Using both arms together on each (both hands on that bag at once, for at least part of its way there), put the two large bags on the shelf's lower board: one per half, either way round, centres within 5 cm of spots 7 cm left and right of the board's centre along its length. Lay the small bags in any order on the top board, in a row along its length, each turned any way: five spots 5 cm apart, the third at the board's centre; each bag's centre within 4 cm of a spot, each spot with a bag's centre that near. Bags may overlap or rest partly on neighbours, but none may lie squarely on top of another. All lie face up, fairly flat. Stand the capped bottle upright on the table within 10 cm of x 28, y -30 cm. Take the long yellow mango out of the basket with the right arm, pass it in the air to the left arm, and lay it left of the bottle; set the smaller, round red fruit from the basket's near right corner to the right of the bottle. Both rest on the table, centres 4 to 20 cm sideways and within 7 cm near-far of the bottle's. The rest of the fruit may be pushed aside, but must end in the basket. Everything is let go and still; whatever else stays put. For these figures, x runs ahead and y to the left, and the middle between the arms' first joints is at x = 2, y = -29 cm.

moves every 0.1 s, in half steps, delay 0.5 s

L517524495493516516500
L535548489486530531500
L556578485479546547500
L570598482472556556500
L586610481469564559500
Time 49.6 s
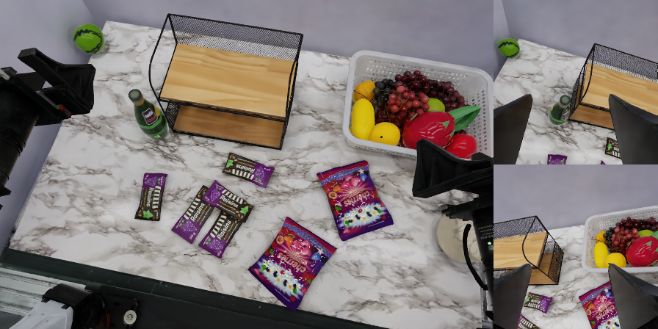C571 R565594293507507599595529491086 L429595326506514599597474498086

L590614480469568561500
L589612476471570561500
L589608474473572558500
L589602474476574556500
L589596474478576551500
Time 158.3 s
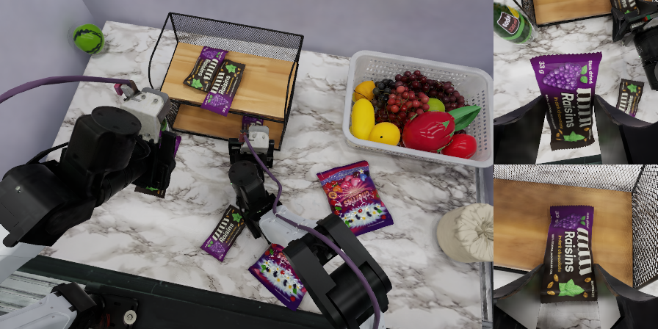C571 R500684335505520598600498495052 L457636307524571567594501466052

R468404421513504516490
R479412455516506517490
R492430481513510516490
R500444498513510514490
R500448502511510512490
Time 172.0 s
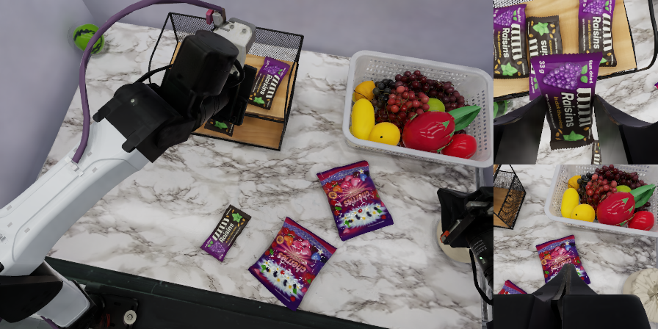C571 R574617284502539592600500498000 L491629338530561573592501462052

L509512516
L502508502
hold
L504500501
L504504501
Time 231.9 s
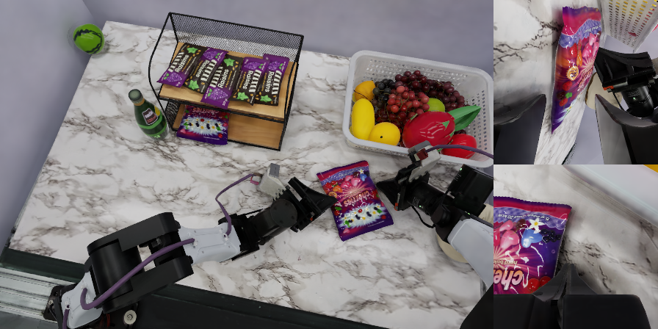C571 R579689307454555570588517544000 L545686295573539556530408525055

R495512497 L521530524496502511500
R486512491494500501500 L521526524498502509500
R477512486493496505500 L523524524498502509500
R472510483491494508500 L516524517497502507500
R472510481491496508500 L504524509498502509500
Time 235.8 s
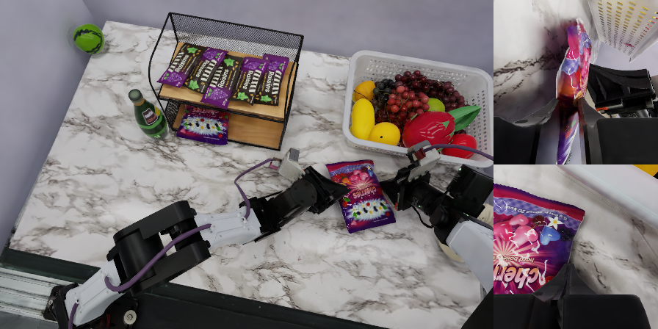C571 R580688306459559569590513542000 L556686302575538554530408523017

R500388522584466441540 L378404520471478465490
R486418513584462439532 L382400519472478463490
R480428520585460436528 L402400517478480463490
R483424528589460435515 L418398518487482464490
R485414536595460434500 L457406511496490468490
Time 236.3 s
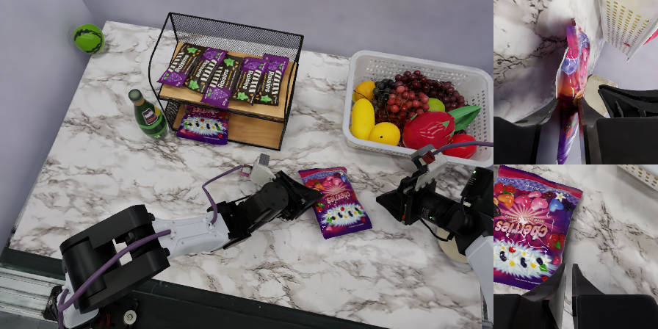C571 R572672295450560562585520549023 L536681299571546553530412537017

R485410536597460436500 L489410504502496469490
R480408534597460436500 L508414500506498470490
R478408533597462436500 L514414499508500470490
R476408531596462438500 L514412499508500470490
R474408532596464440500 L514412499508500470490
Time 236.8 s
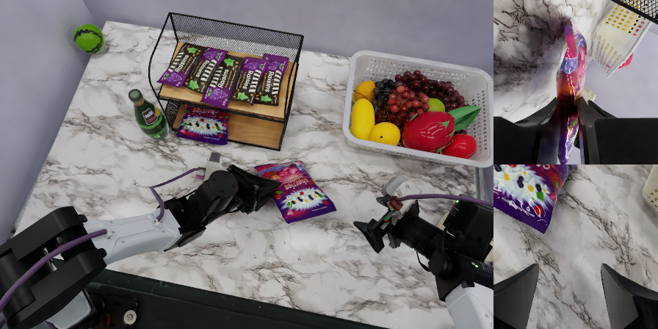C571 R560668285445554563570488571069 L513677304565552555518419555016

R476408531593466443500 L515414501511500471490
R475410529591468447500 L517418505513500475490
R482410534583476455500 L518428509514500477490
R489414535576482462500 L518444509513500481490
R505416544564494473500 L514458509511500486490
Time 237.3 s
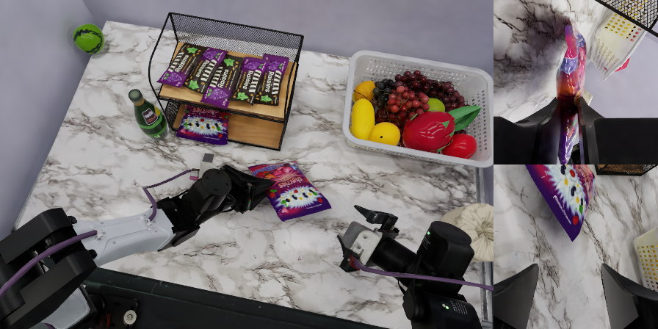C571 R548667278438547562539450577069 L510677303565553554516420558016

R518420551555502481500 L512470508510500490490
R528422558550510486500 L507476507507500493490
R530424557546510487500 L505484505505500495490
R530424557547510489500 L503490504
R528422558545510489500 L502494502
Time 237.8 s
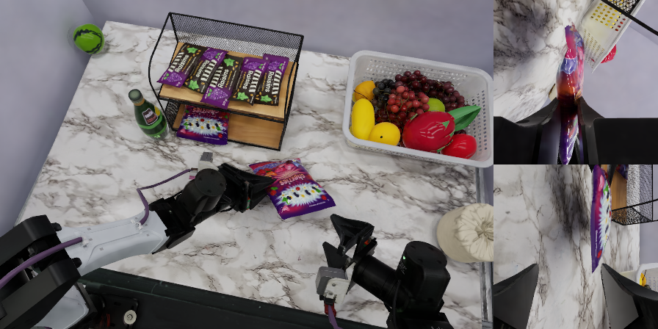C571 R538665273430543557508426567069 L511670303569547555510419557015

R525424554543510489500
R520428549537508493500
R516434542534506495500
R511438535530504496500
R507448527524502499500
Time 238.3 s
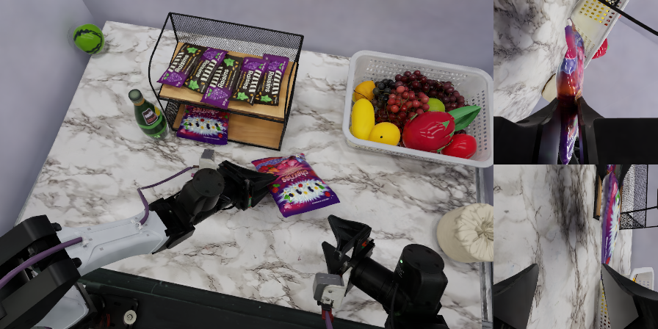C571 R537664273430543557504422563069 L512667304570543557506417555015

R502462518518500498500
R500478510510500500500
R499490504
hold
hold
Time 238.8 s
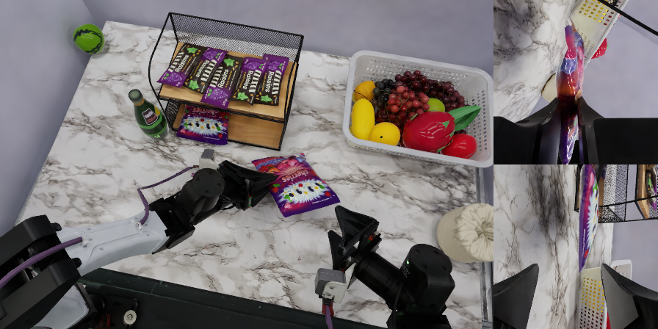C571 R540659278434538564503416553069 L512667304571542557506416555015

hold
R498504498
R498504498
R498504498
R498504498
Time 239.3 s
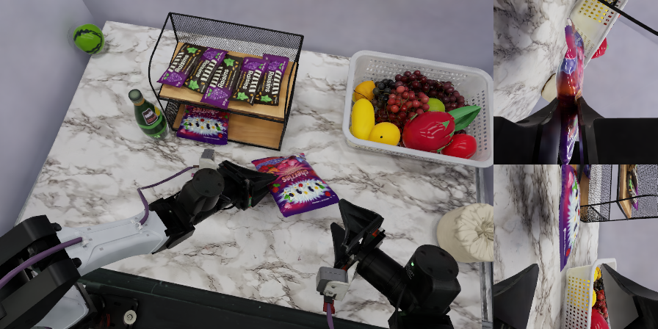C571 R540655280434534567503412547069 L512667304571542557506416555015

R498504498
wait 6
R492498522504504501485
R485494546510508500485
R469502557510506500490
R458516557506504501500
R459522549502502500500
R461520540500502500500
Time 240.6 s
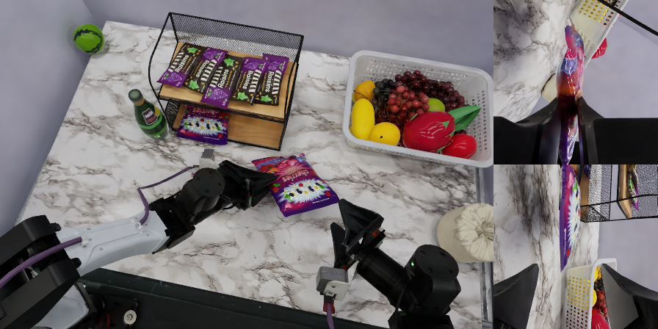C571 R540655280434534567503412548067 L512666304570543557506417555015

R475502529504502499460
R488488521508502500460
R499476515512504500460
R499486506506502501483 L502496502
R499490504506502499487
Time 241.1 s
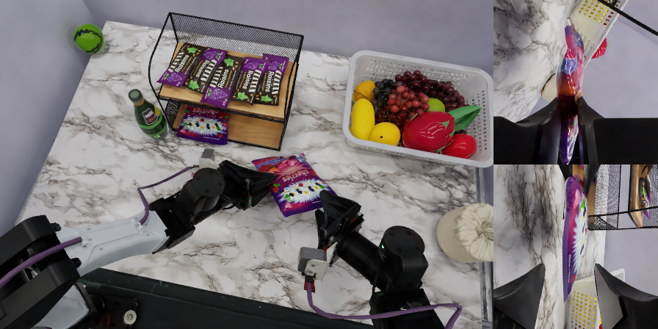C571 R533661287434537565503414551055 L512666304570543557506417555015

R498494502504500499488
R498494500504500499489
R498496500502500500489
R498496500
R498496500
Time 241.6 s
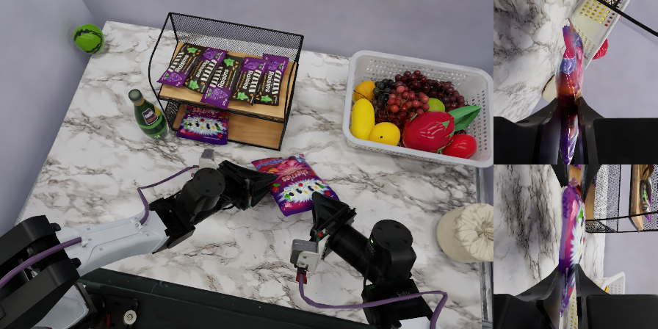C571 R531662290434536566503414550012 L512667304570543557507417555015

hold
hold
hold
hold
hold
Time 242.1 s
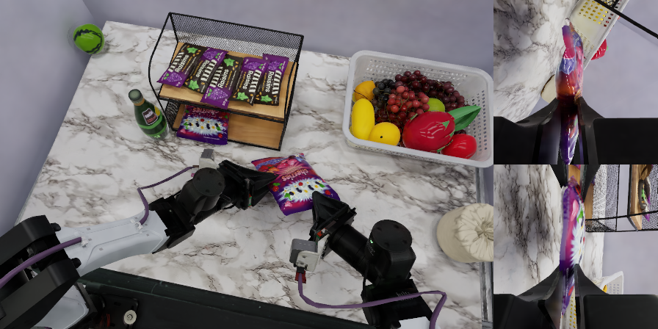C571 R531661291435536567503413550011 L512667304570543557506417555015

hold
R485498497500506500490 L479500488
R472496493500514500490 L456498476500504500490
R446494482500512500490 L430498465
R429494471500506502490 L415500454498506502490
R426500468500500502490 L420502457
R428504465498496502490 L427506459496504503490
R452510475 L455512466494504501540
R474514483494496501490 L474518473492504502540
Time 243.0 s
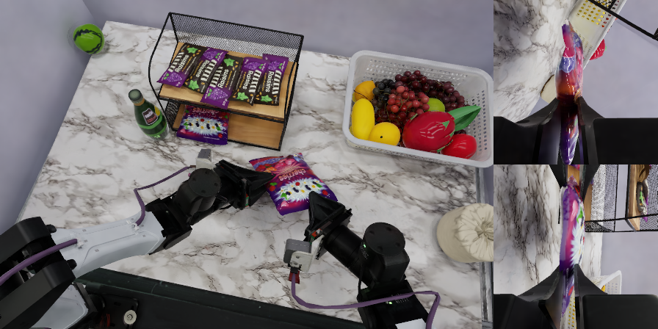C571 R528660290436536568503413549010 L509666304570542558505416554015

R490518490494498501490 L490520482493504504536
R504514499 L489536486489502508500
R506514501 L487540486489500508500
R506512501 L487540486489500508500
R506512501 L487540488489500508500
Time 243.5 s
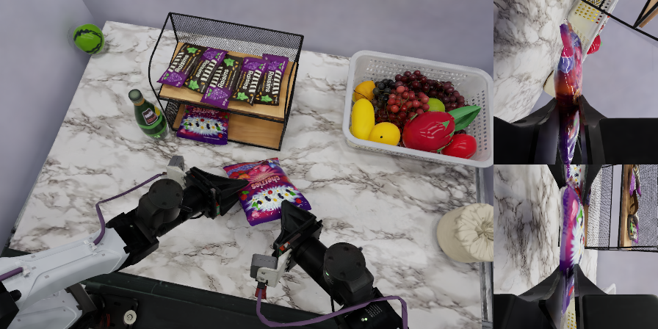C571 R513658285435534568502411546010 L496661299571538559504414551035

R506510501 L488534490489500508500
R506506501 L493526495491500506500
R504504501 L466536472485500515500
L437548447476500525500
L419516418485512527500
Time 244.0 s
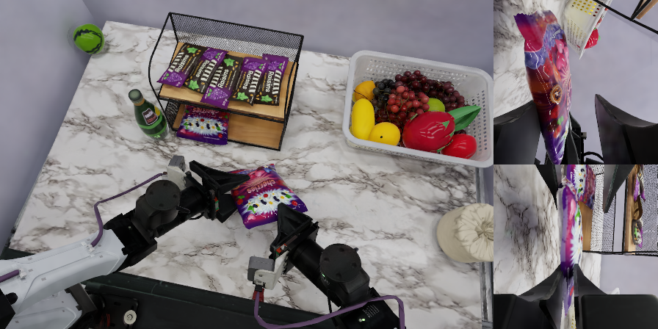C571 R512659284434535567502412548010 L496661298572538558504414551055

R500494502 L420472406499524525500
R504476522520528500491 L425440452518534531505
R506456542539556500491 L425438494531540543505
R480474534544566493491 L424470538534540558500
R460490524543566491491 L430484549538546566500
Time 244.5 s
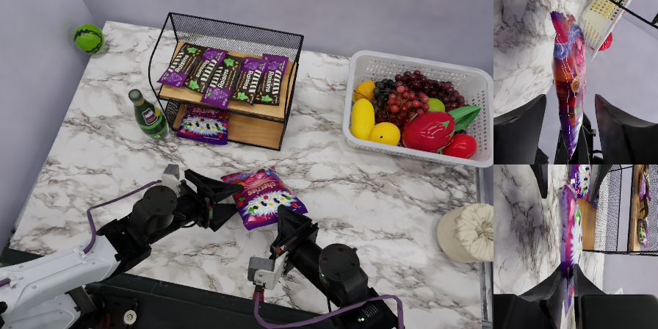C571 R513660283434536566502413549010 L491666293570546554510418557055

R454500515540566488491 L433498544538554570500
R453490518542566488491 L433506542537558572500
R442472526547564491491 L433500542538560570500
R430464526548560495491 L431492544540562568500
R433474520540550496491 L429490545541566563500
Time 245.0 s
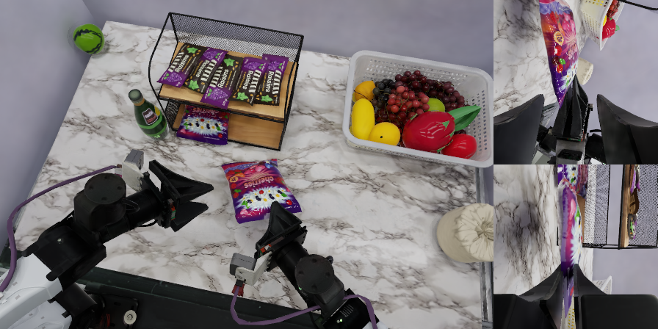C571 R508662285447532579503408539009 L476650292570548553530413540059

R439488512532540496491 L428490549539568562500
R469484508522530498491 L426490549538570560500
R491476506514522499491 L426490549536572558500
R505472503508514500491 L426488549535576554500
R500472502506510501491 L424488550532578551500
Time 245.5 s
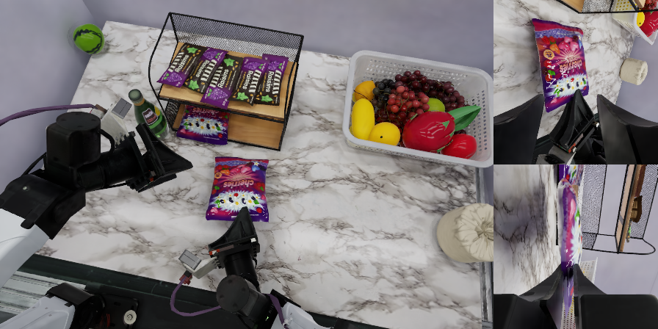C571 R492672286474521594496402521009 L463646306561562549568427506059

R496476503504506499491 L423486552530580547500
R495478503504506499491 L423486552527582546500
R494480501 L426482558525578542500
R494486499 L430480561524572538500
R496492499 L443482554520558529500
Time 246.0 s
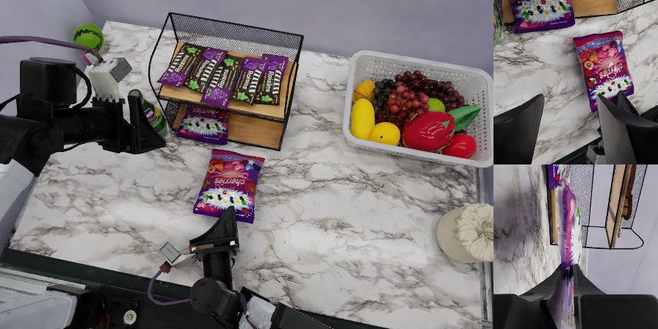C571 R487673288486512598497401511009 L449642320555571544583458464059

R498496498 L456486543516546521500
L475494517507532513500
L492498500501520506500
L502502487496514501500
R498496500 L504502487494508499500
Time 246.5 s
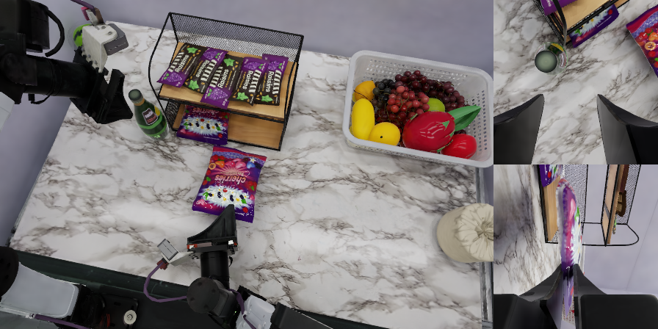C571 R487670288489509599498400509009 L435636337551577538568491427059

L504502489493506497500
L504500491495504497500
L503500495495504497500
L504502497
hold
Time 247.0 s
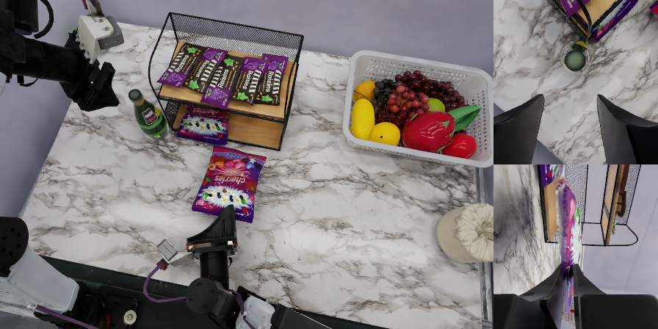C571 R487670288490510599496401510009 L430635342550579536557502418059

hold
hold
hold
hold
R498504523500494500491
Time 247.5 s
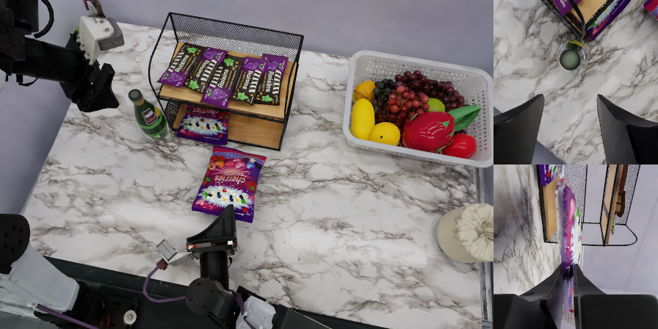C571 R487670288490510599496401510009 L431635341551579533555500416059

R498506543500490500491
R508510572500490500491
R522516591
R532522602
R530532598497498496491
R525538593497496495491
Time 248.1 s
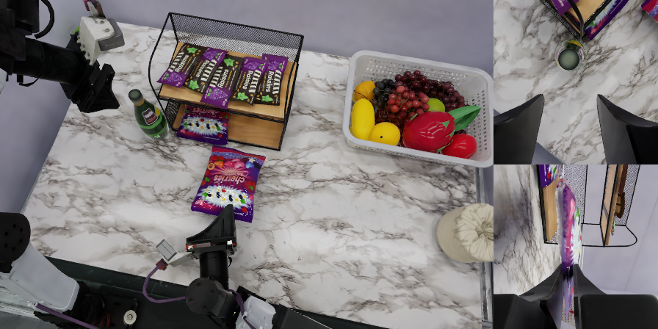C571 R486670288488510599496401510009 L431635341552579533555499416059

R522538591497494496491
R525542593497494495491
R529546594495496493491
R533548593495498493491
R534546591495500495491
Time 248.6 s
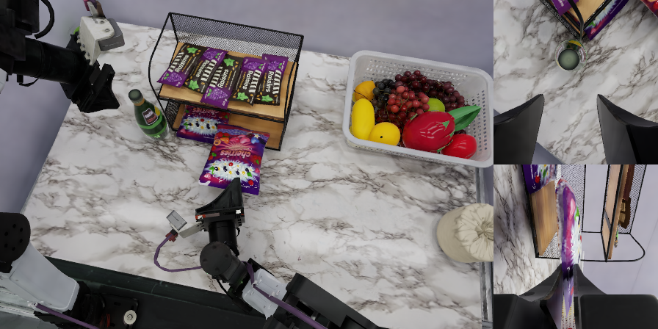C571 R490669305487510599498400509009 L431635341552579533555499416059

R529550572493498495491
R523554555491498496491
R517560535489498494491
R512562528489496496491
R513562526489498496491
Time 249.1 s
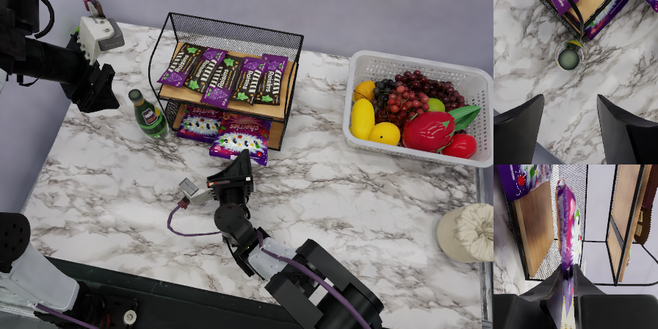C571 R495671323488509599499400509009 L431635341552579533555499416059

R520560527491500498491
R520550520494502499521
R519548513493502497521
R515544505493502497519
R513542506493502497500
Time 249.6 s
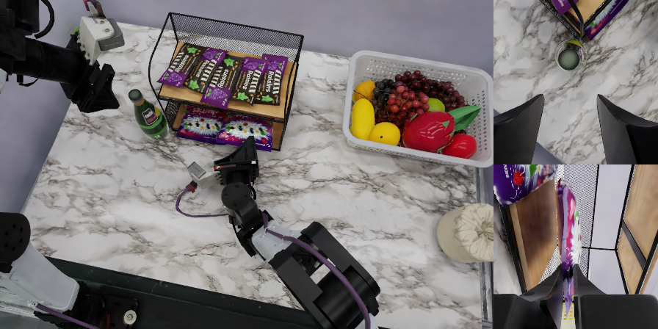C571 R498676331488513598497401512009 L431635341552579533555499416059

R513542506494500499500
R513542504493500497500
R515540503493500497500
R516540487483502497518
R515538471473502497518
